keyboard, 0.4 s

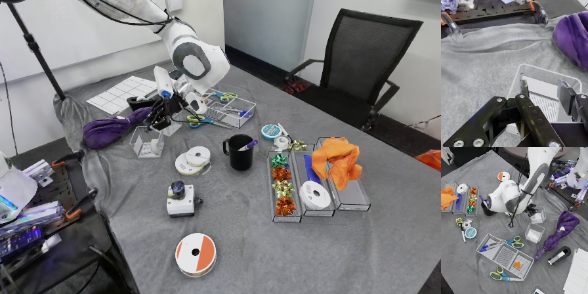R -273 495 658, -79 58 -18, -27 -7 96, 39. Camera 621, -3 68 73, 100 5 0

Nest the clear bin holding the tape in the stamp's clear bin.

> d2 f2 s22 i1 e6 j1 x1
